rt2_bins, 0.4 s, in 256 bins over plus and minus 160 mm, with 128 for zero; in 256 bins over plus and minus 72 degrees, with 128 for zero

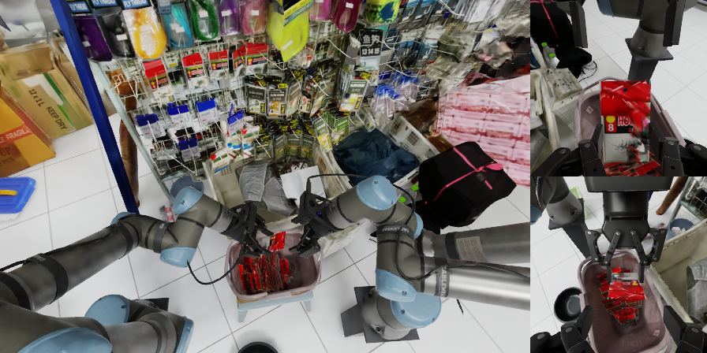R 193 -94 599, 4 56 -83, 98 -18 -8, 88. L 201 -26 528, -18 -72 -67, -98 18 8, 59. Camera -102 4 1380, 54 -3 -84, -6 -100 0

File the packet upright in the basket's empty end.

0 130 144 108 128 129 128 33 128 128 128 128 128 128 127
